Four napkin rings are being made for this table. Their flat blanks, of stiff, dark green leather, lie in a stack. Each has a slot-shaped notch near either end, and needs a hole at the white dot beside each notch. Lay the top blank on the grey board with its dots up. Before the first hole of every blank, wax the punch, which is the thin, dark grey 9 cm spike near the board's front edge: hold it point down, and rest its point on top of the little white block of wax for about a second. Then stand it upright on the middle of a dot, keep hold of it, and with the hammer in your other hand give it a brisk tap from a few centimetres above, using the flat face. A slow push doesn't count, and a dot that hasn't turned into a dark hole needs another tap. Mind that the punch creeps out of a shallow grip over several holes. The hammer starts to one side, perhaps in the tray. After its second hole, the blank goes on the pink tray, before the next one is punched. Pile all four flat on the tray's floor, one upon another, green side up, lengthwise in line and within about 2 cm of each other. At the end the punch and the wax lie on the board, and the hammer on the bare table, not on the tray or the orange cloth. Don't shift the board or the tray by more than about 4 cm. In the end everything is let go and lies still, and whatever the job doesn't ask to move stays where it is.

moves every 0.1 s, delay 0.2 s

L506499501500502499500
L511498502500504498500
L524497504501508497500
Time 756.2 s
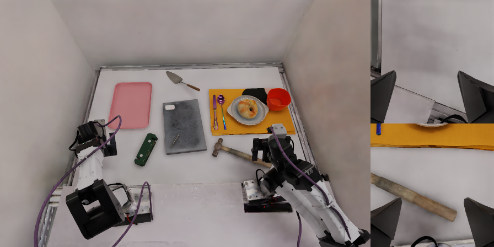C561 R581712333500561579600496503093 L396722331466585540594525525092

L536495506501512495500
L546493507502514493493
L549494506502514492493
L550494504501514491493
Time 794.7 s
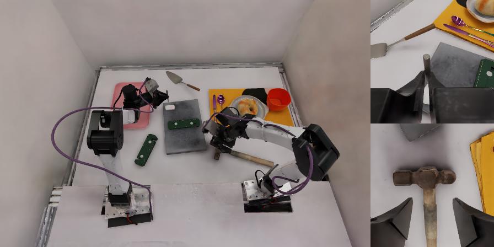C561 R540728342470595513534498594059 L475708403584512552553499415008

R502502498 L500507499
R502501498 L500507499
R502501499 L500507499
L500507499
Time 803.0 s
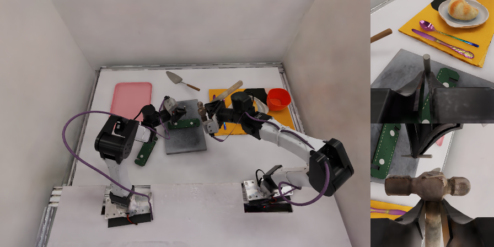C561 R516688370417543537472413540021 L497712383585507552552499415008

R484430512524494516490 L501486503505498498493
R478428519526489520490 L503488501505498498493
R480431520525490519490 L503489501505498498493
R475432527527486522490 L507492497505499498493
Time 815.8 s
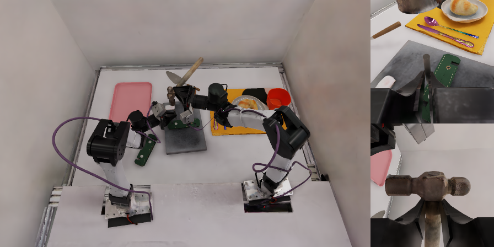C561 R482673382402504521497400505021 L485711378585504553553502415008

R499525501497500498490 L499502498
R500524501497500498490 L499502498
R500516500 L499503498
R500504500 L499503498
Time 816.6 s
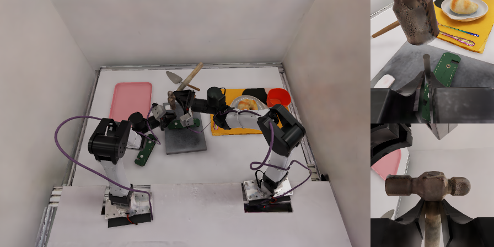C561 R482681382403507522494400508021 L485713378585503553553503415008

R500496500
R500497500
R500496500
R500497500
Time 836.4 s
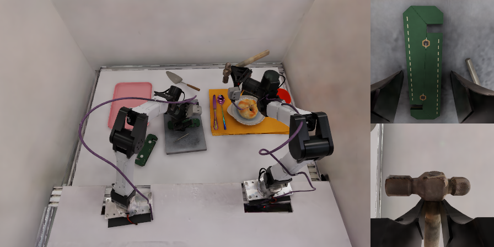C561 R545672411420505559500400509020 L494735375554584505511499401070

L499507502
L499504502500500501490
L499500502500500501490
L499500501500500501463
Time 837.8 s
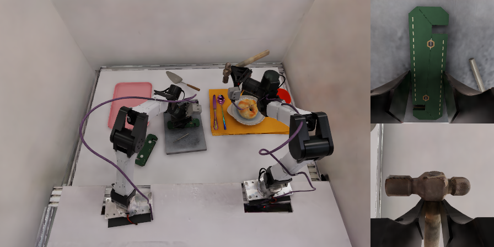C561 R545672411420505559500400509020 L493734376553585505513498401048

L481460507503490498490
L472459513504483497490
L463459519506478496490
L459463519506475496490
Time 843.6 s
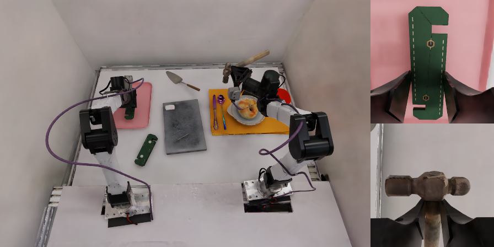C561 R545672411420505559500400509020 L420732404498581559600501502048

L501530492493500499490
L501521495495500499490
L501516496496500500490
L501513497497500500519
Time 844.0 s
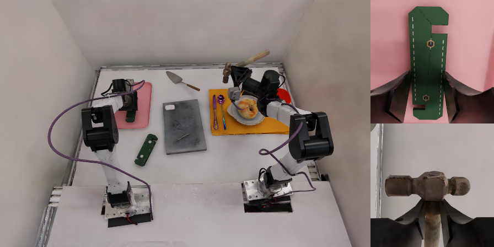C561 R545672411420505559500400509020 L420738402499584555600500502048

L500513497497500500519
L500512497497500500518
L500513497
L501512497
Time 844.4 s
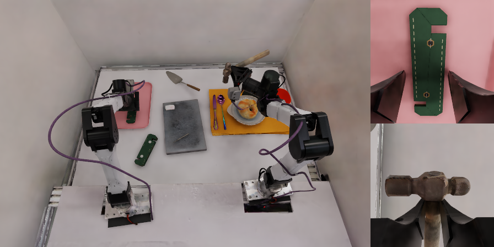C561 R545672411420505559500400509020 L420738402499584554600500502065

L500508498
L499504499
L499484498
L500464498
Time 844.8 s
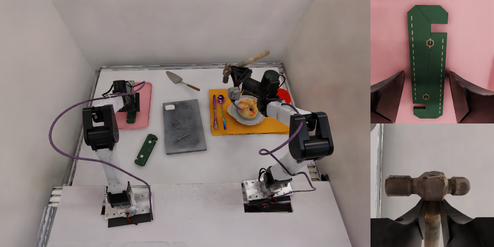C561 R545672411420505559500400509020 L420740402499585553600500502066

L500459498
L500455500
L501449495502501500500
L503441490503503500500
L507437484504505500500
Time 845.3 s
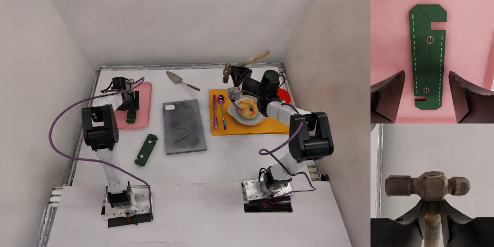C561 R545672411420505559500400509020 L420736401499587549600500502066

L511438479505507500500
L515452469505508500500
L520469459503509500500
L524484452501510500500
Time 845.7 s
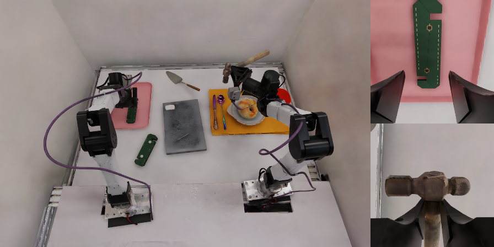C561 R545672411420505559500400509020 L421724397500586551600500501066

L527487455502511500500
L528485460504512500500
L527482463506511500500
L526481465507511499500
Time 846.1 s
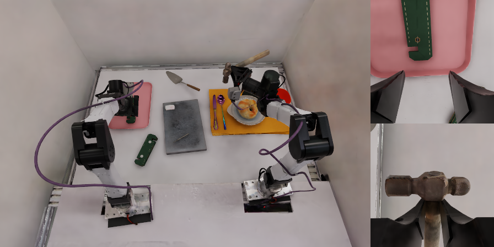C561 R545672411420505559500400509020 L426722381503588548600500495066

L526483464506511499500
L526485463506511499505
L526487462505511499500
L526488461505511499500
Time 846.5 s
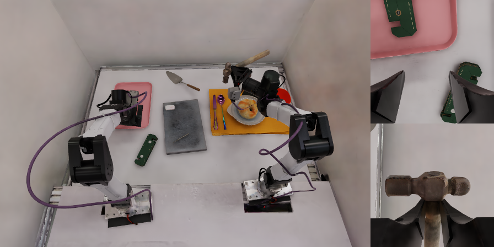C561 R545672411420505559500400509020 L433720367507587549599500487067

L525489461504511499500
L524495461504510499500
L522502463502510499500
L517504472501508499500
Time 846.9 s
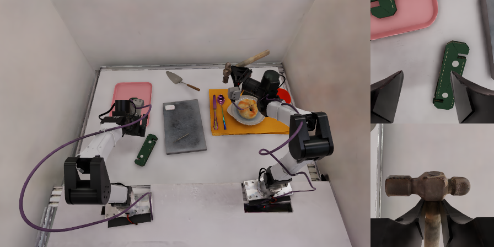C561 R545672411420505559500400509020 L438719357510586551598500480071

L513507480501507499500
L511509486502506499500
L511510487503506499500
L511507491504506499500
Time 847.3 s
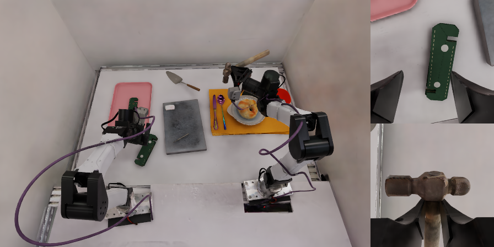C561 R545672411420505559500400509020 L442722348513586549597500475071

L510502496505506499500
L509498499505505499500
L509498499505505499500
L509499498504505499500
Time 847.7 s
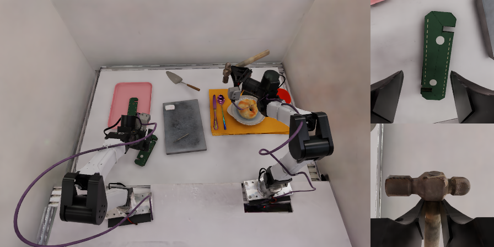C561 R545672411420505559500400509020 L443727344514587548596499473071

L509501496504505499500
L508502496504505499500
L508500497504505499500
L507496500504504499500
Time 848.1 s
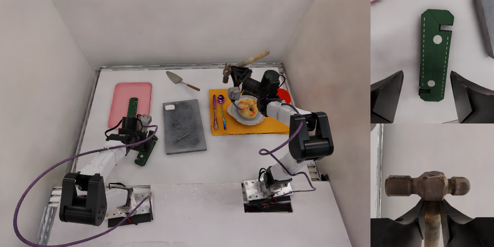C561 R545672411420505559500400509020 L444728343515587548596500472071

L507494502504504499500
L506494502504504499500
L506494502504504499500
L506494501504504499500
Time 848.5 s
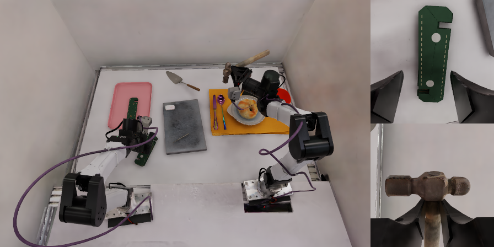C561 R545672411420505559500400509020 L444729342515587548596500471071

L506495501503503499500
L504497500502502499500
L502500499
hold
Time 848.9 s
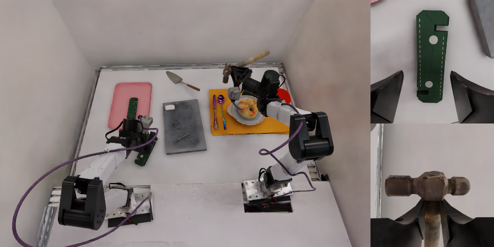C561 R545672411420505559500400509020 L445728343516585550595500469071

hold
hold
hold
L501505500
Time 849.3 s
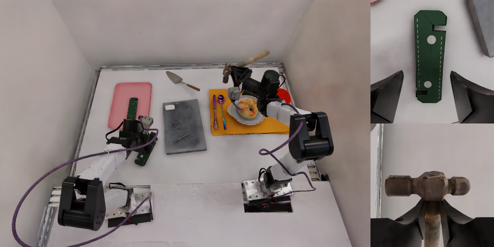C561 R545672411420505559500400509020 L446728343517585550595500468071

L502511499
L502511499
L502512500
L501512502
L500514502
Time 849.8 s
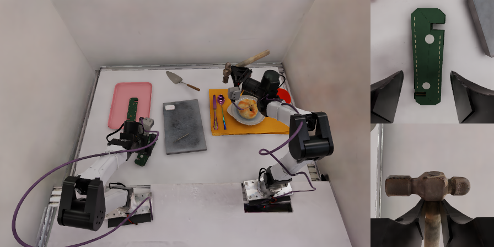C561 R545672411420505559500400509020 L446730342518584551594500467071

L499514500
L500511501
L500511502
L499512502
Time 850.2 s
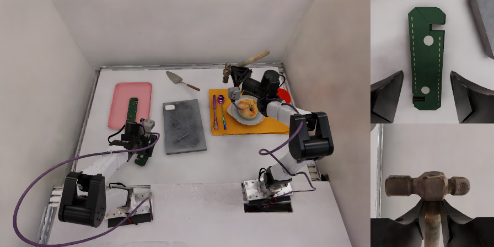C561 R545672411420505559500400509020 L447733342518584551594500467071

L499511501
L499508500
L499505501
L499504500
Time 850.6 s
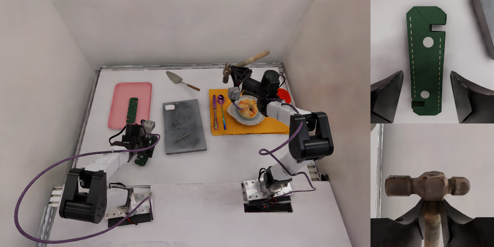C561 R545672411420505559500400509020 L447736342518584551594500467071

L499504499
L499504498
L499504498
L499503499
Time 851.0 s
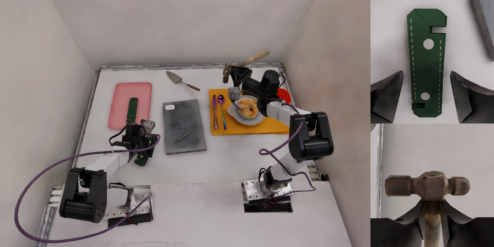C561 R545672411420505559500400509020 L447736343518584551594500467071

hold
hold
hold
hold
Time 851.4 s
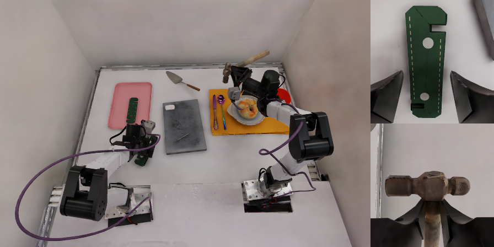C561 R545672411420505559500400509020 L447737343518585550595499467071

L499500500500501501492
L499500500500501501492
L499500500500501500461
L500500500500501500467
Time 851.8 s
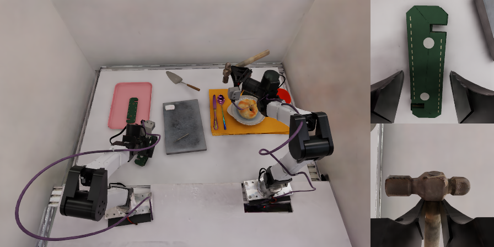C561 R545672411420505559500400509020 L447737343517585550595500468066

L500500500500501500477
L500500500500501500484
L500500500500501500484
L500500500500501500484
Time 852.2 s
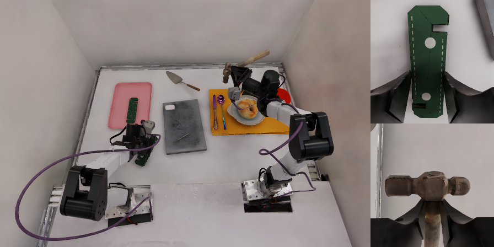C561 R545672411420505559500400509020 L446737343517585550595500468048

L500482500
L500465500
L500460500
L501460503
L506469503500503500490
L510475503498507500490
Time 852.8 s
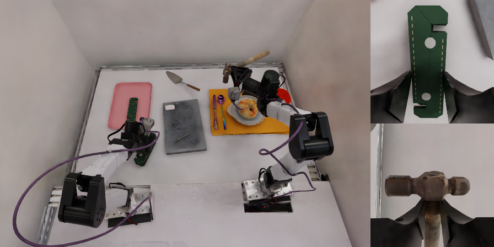C561 R545672411420505559500400509020 L446730343517584551595500468048

L521479512500513500490
L530483520501519499490
L536490523501523499490
L538492526501525499490
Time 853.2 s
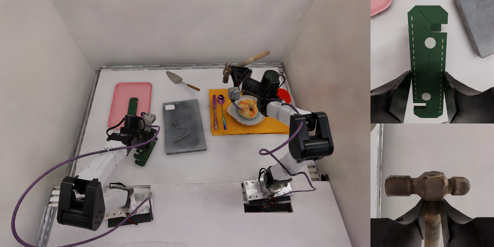C561 R545672411420505559500400509020 L449723346520584550592501462048

L540490529503526499490
L541488531505527498490
L542488531505527498490
L542488531506527497490
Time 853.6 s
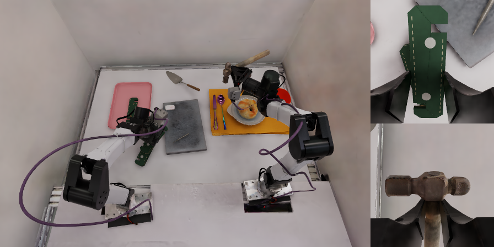C561 R545672411420505559500400509020 L459724352530586542581501442048

L542488531505528497490
L542488529505528497490
L542488527504528497490
L542489524503528498490
